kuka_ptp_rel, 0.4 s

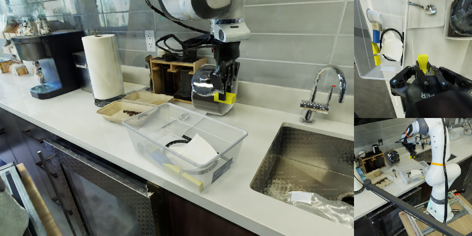R joints 0 23 -9 -113 6 138 71, 620 -87 171, 4 1 -100, 99 10 4, 30. Camera 81 -439 419, 61 65 -45, 71 -70 -6

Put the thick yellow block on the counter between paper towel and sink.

PTP_REL {A1 0.08, A2 8.55, A3 -0.18, A4 5.38, A5 2.48, A6 2.98, A7 2.14}
GRIP(0.0)
